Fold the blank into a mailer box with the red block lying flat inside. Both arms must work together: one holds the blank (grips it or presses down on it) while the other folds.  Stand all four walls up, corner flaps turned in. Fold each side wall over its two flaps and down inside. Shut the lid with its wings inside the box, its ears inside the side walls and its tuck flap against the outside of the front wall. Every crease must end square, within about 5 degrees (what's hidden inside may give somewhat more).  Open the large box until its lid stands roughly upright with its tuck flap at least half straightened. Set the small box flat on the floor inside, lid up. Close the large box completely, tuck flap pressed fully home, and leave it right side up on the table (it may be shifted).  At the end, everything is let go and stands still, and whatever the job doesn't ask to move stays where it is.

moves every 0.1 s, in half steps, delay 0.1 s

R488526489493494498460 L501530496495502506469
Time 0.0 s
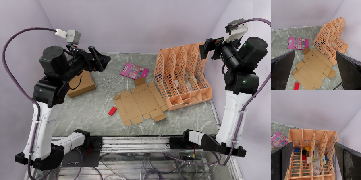C558 R589605378484507598597481517091 L470613361553508584581464453091

R477554480486490496460 L500560494490504514469
R469574470481486493460 L501582489487506519478
R461578462480482490460 L500584485486506521500
R458574459480480490460 L501584483488508523500
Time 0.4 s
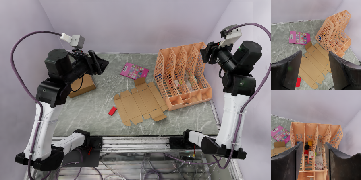C558 R587614376481515597596482521040 L470623361553517583582465455060

R458574461480480490468 L502582480488508523500
R459580463480480490488 L501584483489508525500
R459584463477480488500 L499586484489508525500
R461582462479480488500 L498586486489508525500
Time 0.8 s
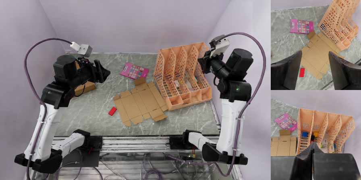C558 R581626370474526593593482532000 L470636358554530579583469454060

R463580461479480488500 L496586487489506525500
R465582463479480488500 L498586486489506525500
R466580465480482490500 L496584487491506524500
R466580465480482490500 L496584487489506525500
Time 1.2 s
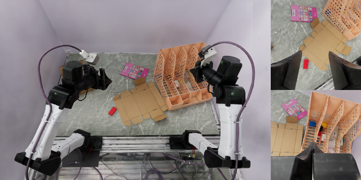C558 R575639365466538586589483543000 L471651356553542573585474453060

R468582464479482488500 L494582489489506525500
R470580465479484488500 L494582489489506525500
R470580465479484488500 L494586489489506525500
R470580465480484490500 L494588489489506525500
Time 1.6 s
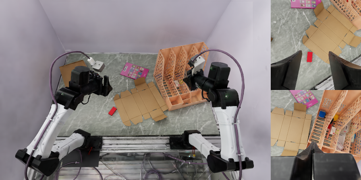C558 R569652359459549577583485553000 L471665354550554568586480453060

R473580467480484490500 L494584489489508525500
R472580465480484490500 L495582491491508524500
R470578465480484490500 L496582493491506524500
R470578465480484490500 L498586494490506522500
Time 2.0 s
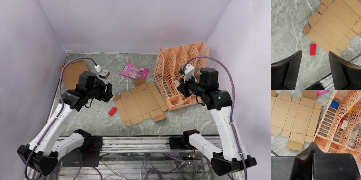C558 R564663355456559568579489561000 L470677352546563562586485451060

R471578467480486490500 L499584498490506522500
R473578467480486490500 L499580503492506521500
R473572469482488491500 L500572506494506521500
R481550479488492495500 L501550508499506515500
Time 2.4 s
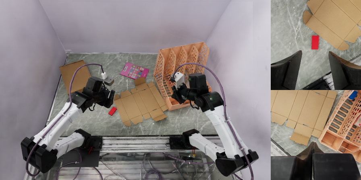C558 R558678348453570554570493571000 L470694348539576552586490449060

R485540486491496497500 L501540510500504513500
R485530492493496498500 L501530510503504510500
R482530491494496500500 L503532510501504508500
R482528495494496500500 L502532506501504508500
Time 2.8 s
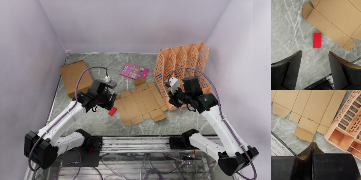C558 R556686344453575546567496574000 L469701348535580549585494448060

R485524499 L502526508501504508500
R485518500498498501500 L502520508502504506500
R486514502498498501500 L502516508502504506500
R486512502498498501500 L502516508502502506500
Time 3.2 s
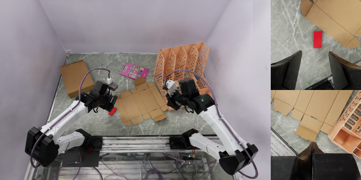C558 R555690342453577542565498576000 L469706348533582546585496447060

R486514502498498501500 L502518506502502506500
R487516500 L502518506
R490510503 L502512506
R493504504 L502504508
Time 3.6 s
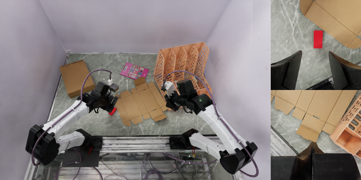C558 R553692341453579540564499577000 L469709347532584545585497447060

R494498508 L502500508
R494498506 L502500508
R494498506 L502500508
R494498506 L502500506
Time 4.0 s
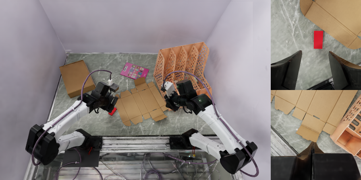C558 R553693341453579540564499577000 L469709348532583546585497447060

R495498506 L501500504
R497500503
hold
hold
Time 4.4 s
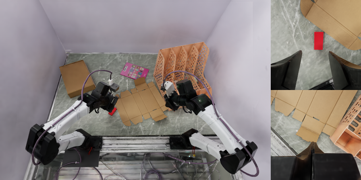C558 R553692342452578541564499577000 L470709348531583546584498446060

hold
hold
L508524504498502501488
L517546507498502501488
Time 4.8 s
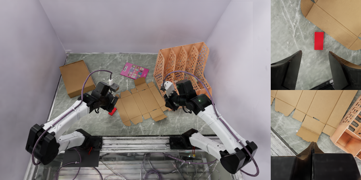C558 R553692342452578541564499577000 L470709348531583547584498446058

L522562510498502501491
L525556511
L524536517505498496500
L519524519508496493500
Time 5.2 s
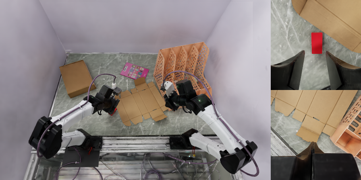C558 R553692342452578541564499577000 L471719348530586542583499444048

L514520517506494494500
L508518512505494494500
L507510510503494495500
L507508508503494495500
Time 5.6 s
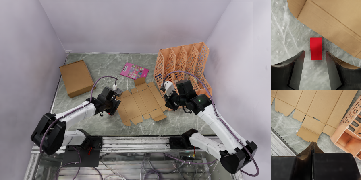C558 R553692342452578541564499577000 L473724349530584544582500443048

L506510506503494495500
L503514503501496496500
L503518501499496496500
L503512503499496496500
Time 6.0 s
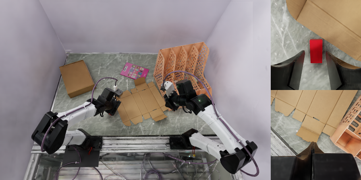C558 R553692342452578541564499577000 L473726349531584545583500443048

L506506505501496496500
L506500505501496496500
L503498503501496496500
L503498501499496496500
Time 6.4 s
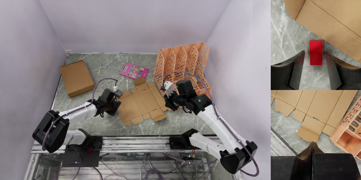C558 R553692342452578541564499577000 L473727350531584546583500444048

L502500499499496496500
L502502499499496496500
L502506499
L502508499
